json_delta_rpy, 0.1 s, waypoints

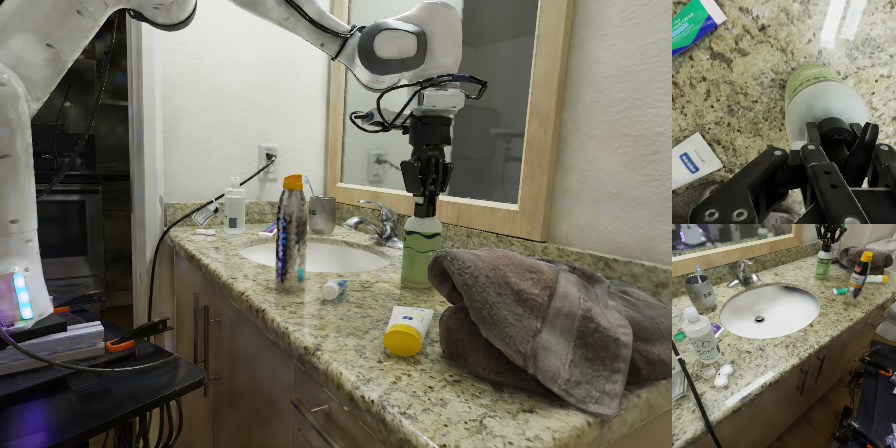R 485 500 138, 0 0 -100, 14 99 0, 27. Camera 813 -222 220, -58 80 -14, 80 59 4

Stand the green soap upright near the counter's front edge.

{"arm": {"position": {"x": 2.1, "y": -5.8, "z": 19.6}, "rotation": {"roll": 0.0, "pitch": -0.1, "yaw": 0.3}, "grip": 0.00}}
